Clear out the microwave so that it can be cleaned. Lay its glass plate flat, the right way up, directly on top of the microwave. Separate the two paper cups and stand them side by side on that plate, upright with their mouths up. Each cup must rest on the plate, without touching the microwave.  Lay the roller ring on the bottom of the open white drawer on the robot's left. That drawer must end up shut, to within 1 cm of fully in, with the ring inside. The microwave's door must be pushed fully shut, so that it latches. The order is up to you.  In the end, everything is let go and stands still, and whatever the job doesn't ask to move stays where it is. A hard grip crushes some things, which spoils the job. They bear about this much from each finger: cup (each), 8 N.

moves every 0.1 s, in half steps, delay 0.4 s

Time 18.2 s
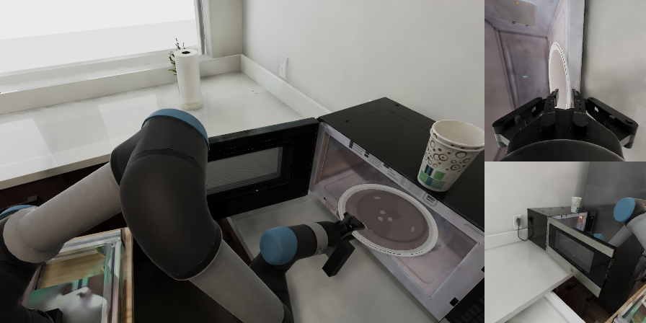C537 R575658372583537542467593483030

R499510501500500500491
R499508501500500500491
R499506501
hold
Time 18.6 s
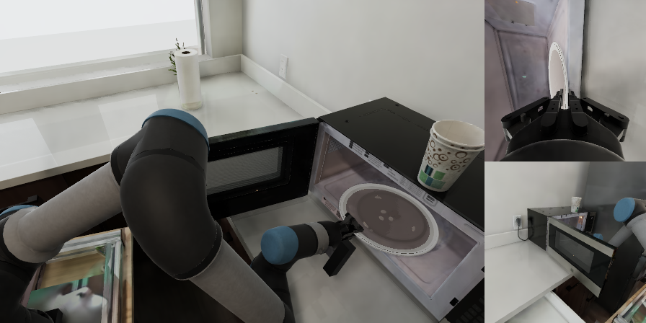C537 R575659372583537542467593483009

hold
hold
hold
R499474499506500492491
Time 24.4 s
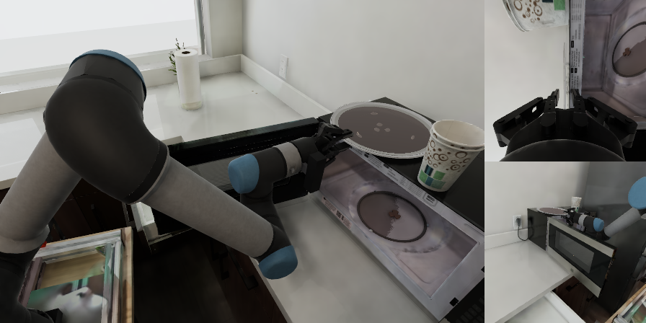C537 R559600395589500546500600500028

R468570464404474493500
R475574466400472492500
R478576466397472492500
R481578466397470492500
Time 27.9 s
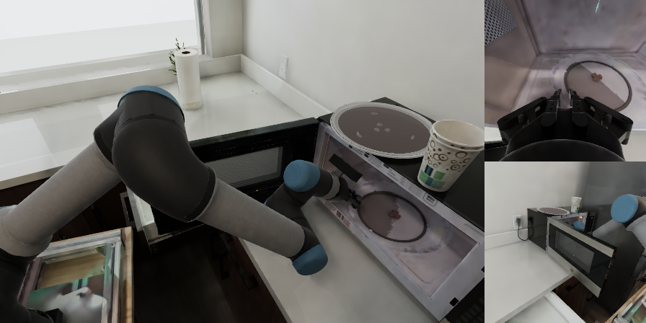C537 R583656403571561536545501411018

R552520527
R539524520
R527518513
R517512509
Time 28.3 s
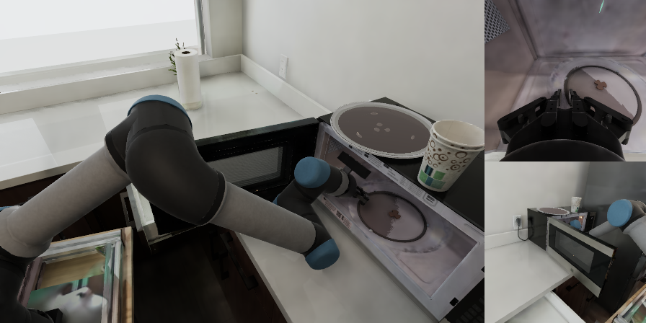C537 R592657407571561536545501411018

R510506504
R506504503
R504502501500500500482
R501502501500500500482
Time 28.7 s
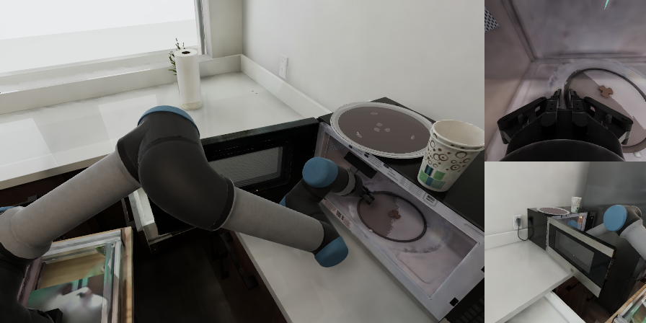C537 R596659410571561536545501411018

R501502501500500500482
hold
R500502500500500500489
R500502500500500500493
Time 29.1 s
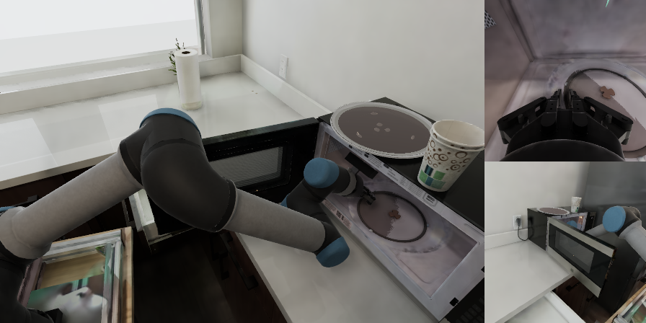C537 R597660410571561536545501411018

R500478500500500500493
R500456500500500500493
R500456500
R500458500
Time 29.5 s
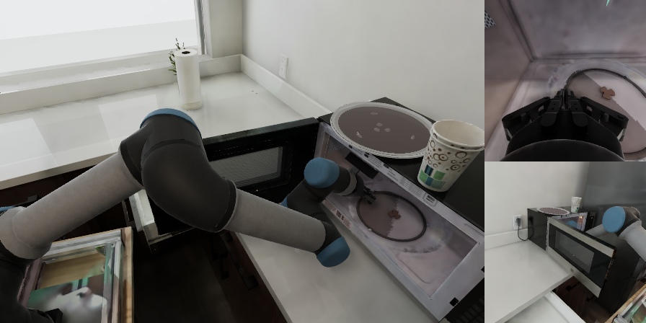C537 R597660410571560536545500411007

R500466500
R500474500
R500480500
R500488500
R500494500
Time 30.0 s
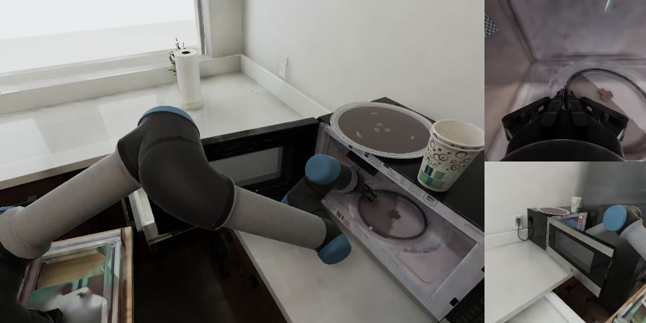C537 R597657410571561536545501411007

hold
hold
R500504500
R500504500
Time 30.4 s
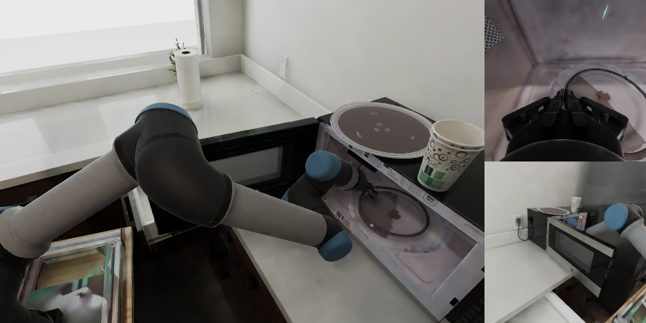C537 R597654410571561536545500411007

R500504500
R500506500
R500506500
R500506500
R500506500
R470506484
R439504470
R407502451
R385494440
R366484429
R354478422500502500493
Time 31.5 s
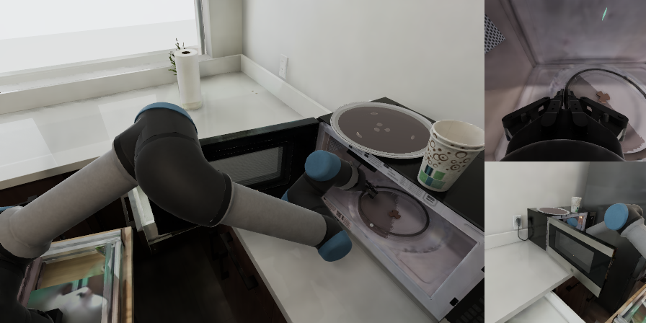C537 R595655410571561536545501411007

R338462412499506501493
R326448402497510503493
R316432395496514507493
R309422391496518507493
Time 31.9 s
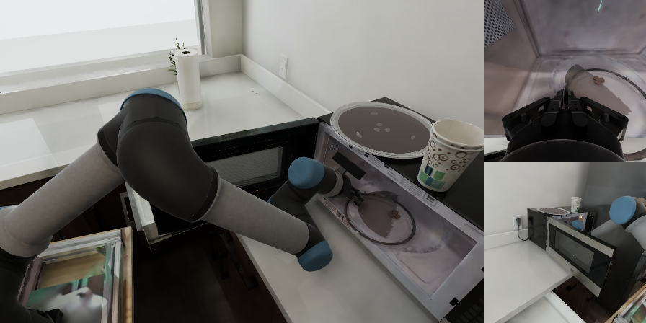C537 R581655403571561536545501411007

R307406395496518510493
R309392399496518510493
R320368416494516511493
R329348432496514513493
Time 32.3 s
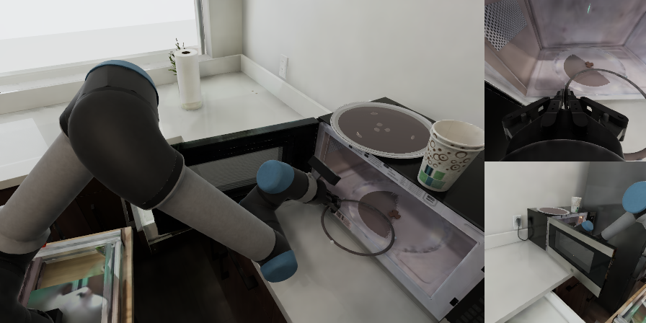C537 R560650391571563532541500409007

R349324455496510513493
R363308472496506513493
R377296486496502513493
R384288496496502513493
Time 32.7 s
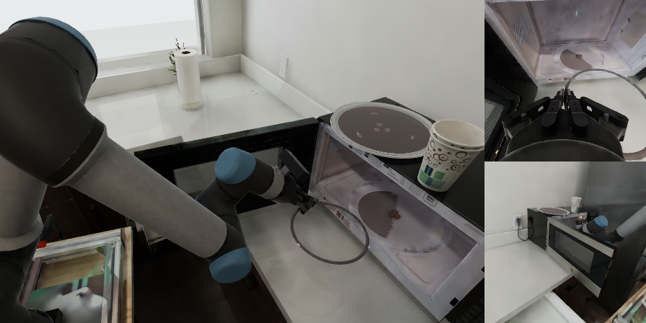C537 R537637380570567526535500406007

R384286505496500513493
R384284513496502513493
R372300536496502513493
R359314557496504513493
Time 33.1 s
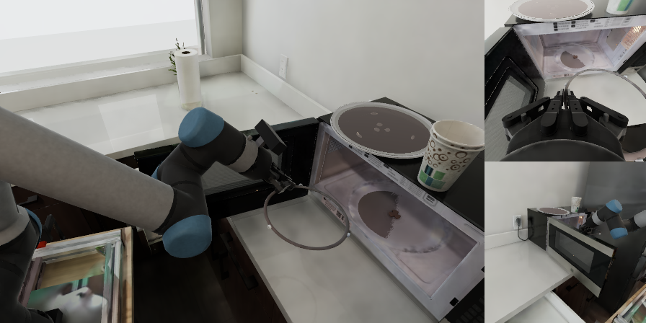C537 R522614377566571523532500405007

R345352588496506513493
R336386613496510513493
R330422636496512513493
R329448651497512514493
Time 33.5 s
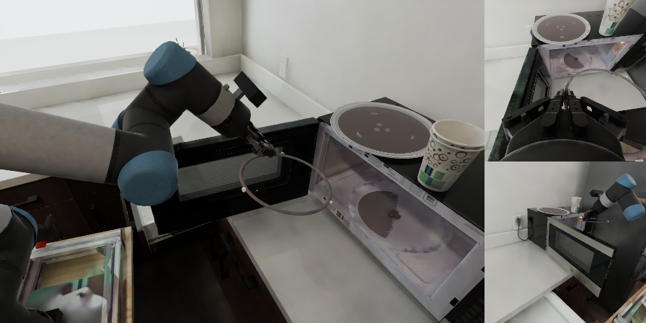C537 R508590380562576521532501405007

R329466660497514514493
R330476664498514513493
R330484667497514511493
R330488667497514511493
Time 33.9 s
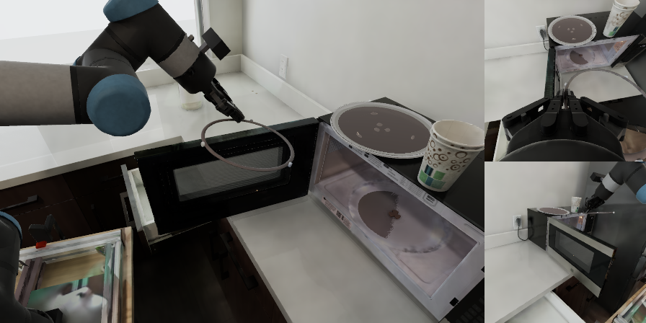C537 R488578394558580517528500404007

R330490670496514513493
R330492670496514513493
R332504668496514513493
R332518665497514514493
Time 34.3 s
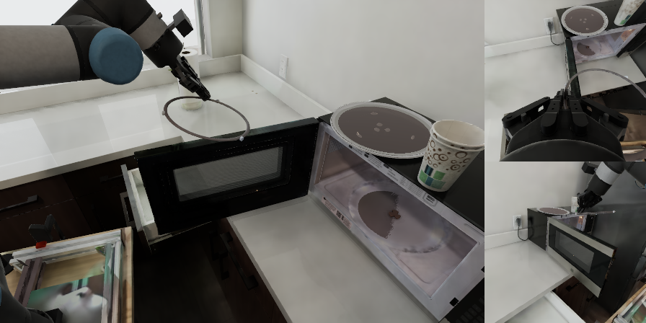C537 R468576414554583513522501402007

R337550654497514514493
R345578644498514513493
R359614625497514511493
R373640608497514511493
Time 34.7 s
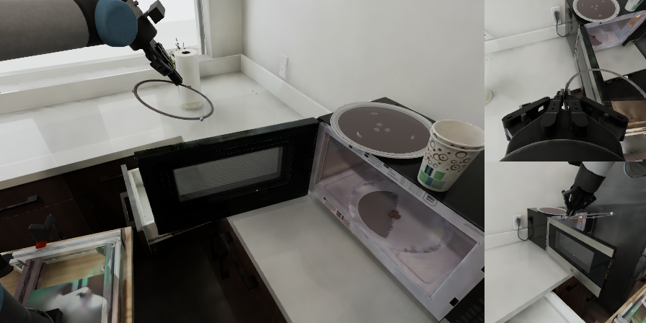C537 R448576435550586509516500401007

R389664589498514510493
R400678578498512510493
R413674566500512508493
R423666556500510508493
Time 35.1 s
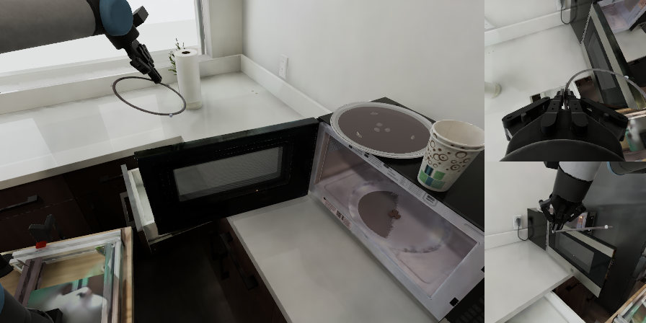C537 R430586452545589505510500401007

R444622538500508506493
R463582522499504504493
R480546511
R490524504
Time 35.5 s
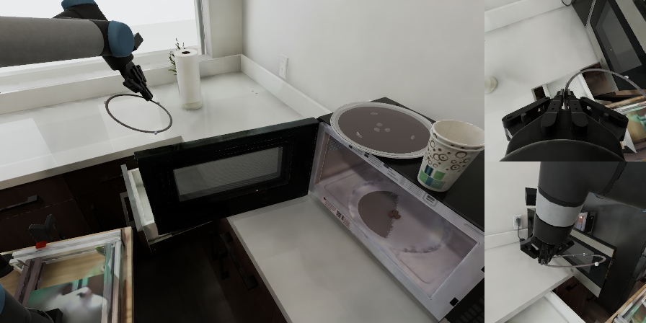C537 R418607461542591503505500400007

R496514501
R497508500
R499506499
hold
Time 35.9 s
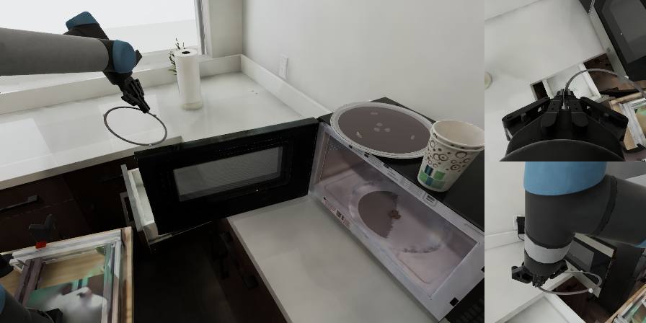C537 R414616464541591502503500400007

hold
hold
hold
hold
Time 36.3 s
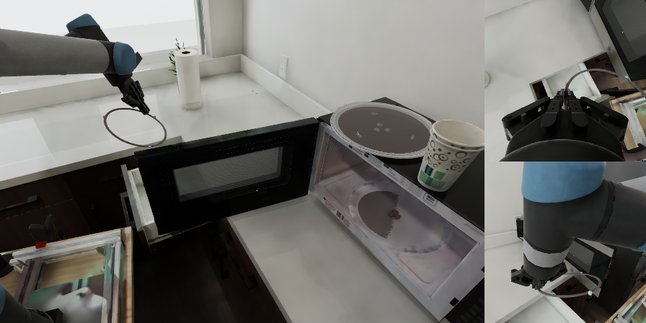C537 R414617464541591501503500400007

hold
R508534506500498494493
R515570510502498490493
R524620519502496482493
R531658523503494477493
R534682526502492473493
R537698526502490470493
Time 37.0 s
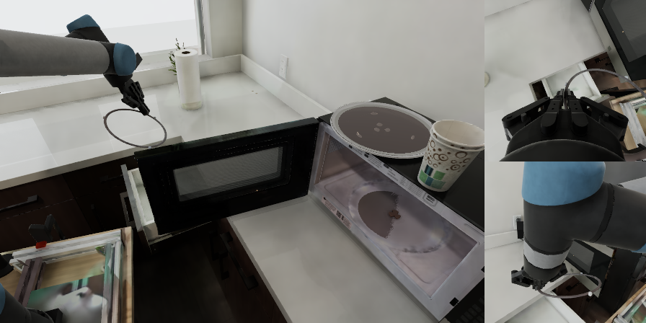C537 R414619464541591501504500400007

R538704527502490470493
R538708527503490469493
R534702523502492473493
R531698520502492476493
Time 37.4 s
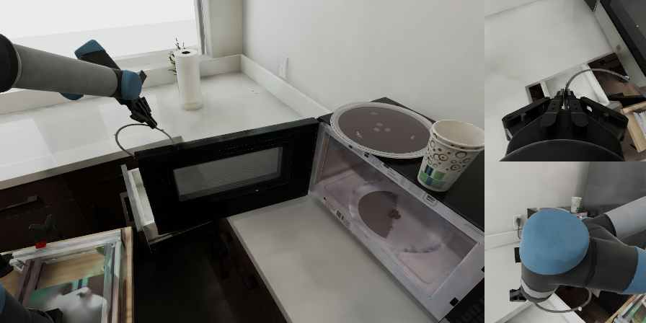C537 R418638467550587504506500400007

R525686514500494483493
R518678510500496489493
R514668506500498492493
R511662506
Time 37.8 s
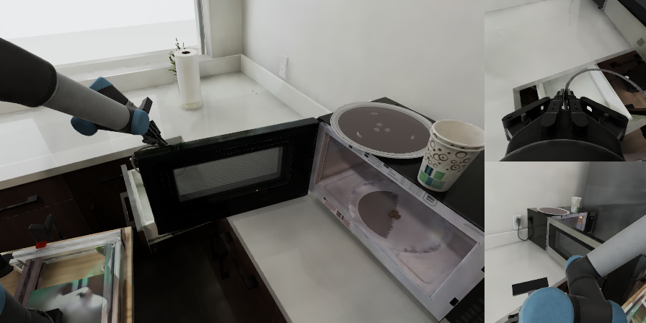C537 R423662471560580507510501401007

R511654506
R510646507
R508624506
R507604504
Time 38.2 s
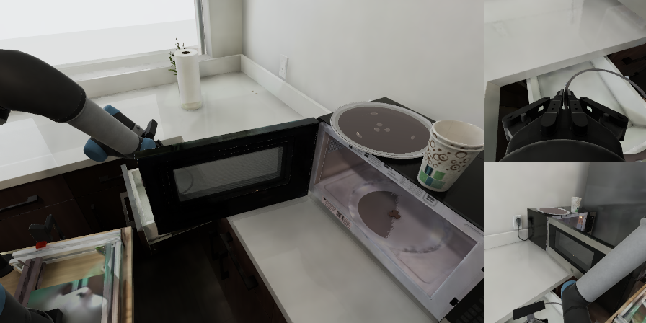C537 R425684472563577507512500401007

R506586503
R504572501
R504550501
R504532501
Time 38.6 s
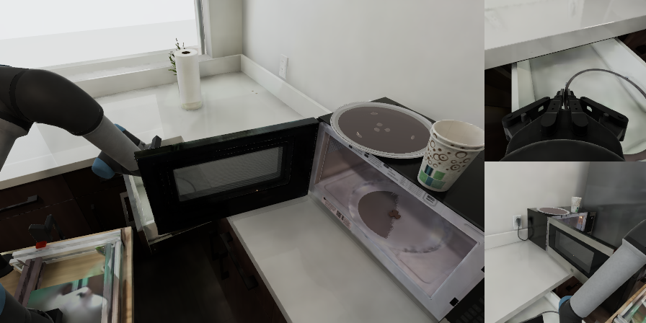C537 R426701472564577508512500401007

R504518501500500500514
R503512503500500500512
R503506503500500500512
R501502501500500500512
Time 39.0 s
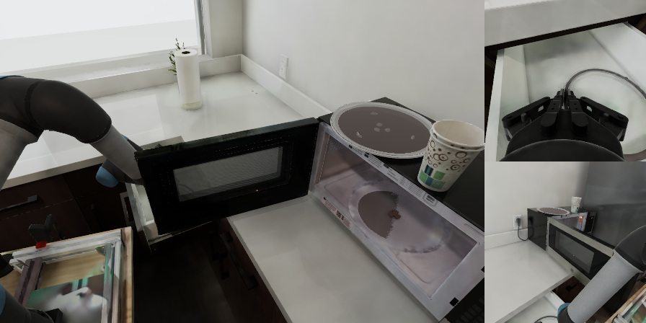C537 R426708472564577508512500401007

R501500501500500500510
hold
hold
hold
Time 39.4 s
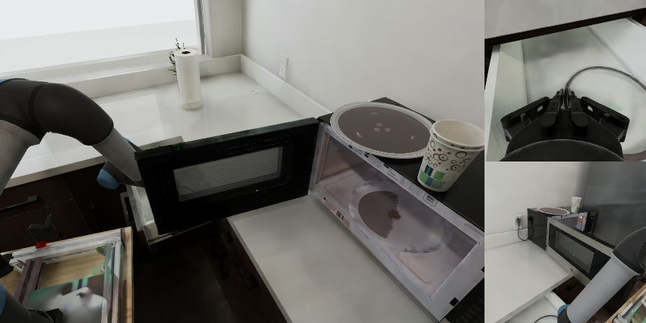C537 R426710473564576508512500401021

R496464496500500506500
R490432493500500508500
R479394487500500514500
R469366483498500518500
R444352471497498528480
R421346463495496535480
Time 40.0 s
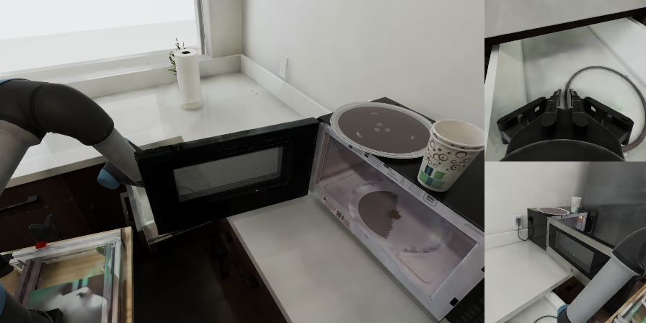C537 R426709472563577508512500401020

R392354450494494542480
R372366438494494548490
R351394425494496554488
R335422415492498558500
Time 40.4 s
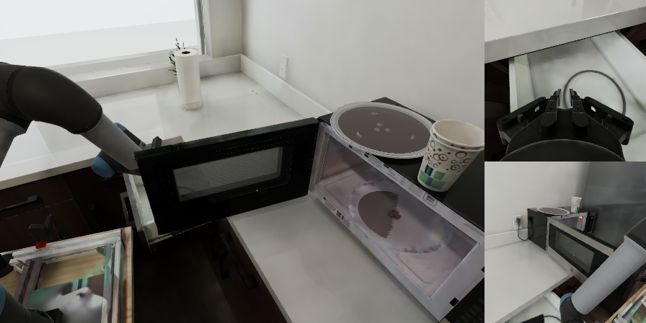C537 R421694470556583507513500401020

R325446408492498561500
R320462402491500562500
R324486404491500559499
R328506405491500556499
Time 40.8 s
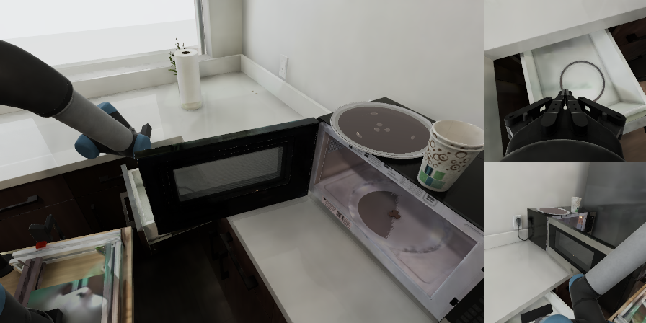C537 R406680463538593505515500401001

R369550427494500542499
R407586448495500530499
R456600476498500516499
R493606496
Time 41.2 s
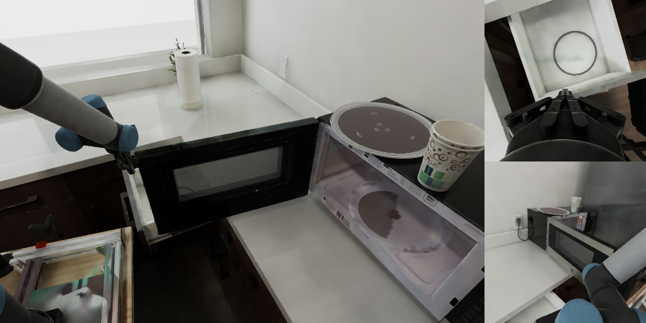C537 R385677452513599502515500401001

R528582512501500499499
R551556523501500493499
R575532536503500486499
R592518545503500480499
